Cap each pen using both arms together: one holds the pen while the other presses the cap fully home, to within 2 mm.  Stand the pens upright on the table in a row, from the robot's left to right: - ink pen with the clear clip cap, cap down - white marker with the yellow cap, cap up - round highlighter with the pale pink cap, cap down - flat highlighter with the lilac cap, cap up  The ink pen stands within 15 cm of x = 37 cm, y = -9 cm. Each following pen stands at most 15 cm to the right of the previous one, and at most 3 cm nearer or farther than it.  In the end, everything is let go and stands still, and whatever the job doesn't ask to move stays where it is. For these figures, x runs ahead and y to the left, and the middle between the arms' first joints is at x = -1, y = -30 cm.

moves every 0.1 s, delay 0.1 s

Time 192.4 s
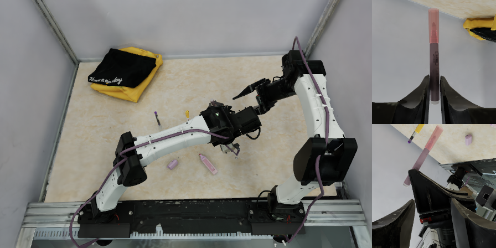C561 R535674364430569515537554424046 L517683372499567574406525475011

R538543498522487473500 L505507511502500503490
R539545499522487473500 L506505511502500502490
R540545500522487473500 L506508511502500503490
R540544501523487473500 L507510511501501504490
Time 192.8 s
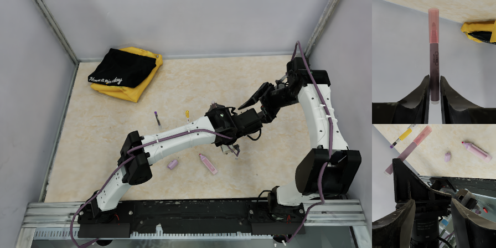C561 R541681359437574521553562442046 L518689374496568573406521474011

R541544502523487473500 L506508511501501504490
R541544502523487473500 L506506511502501503490
R542544503523487473500 L506505511501501503490
R542544503523487473500 L506506511501501503490
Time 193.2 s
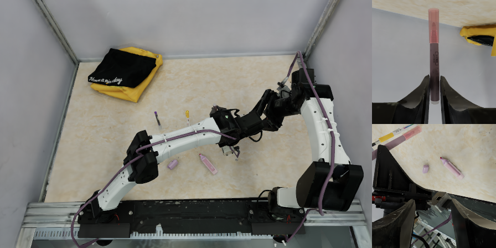C561 R547689355443576530567564463046 L519696375492569572405516474011

R542543503523487473500 L506507511501501503490
R542542503523488473500 L505509510501501504490
R541541500522487474500 L505509510501500504490
R542540501522487474500 L505509510501500504490
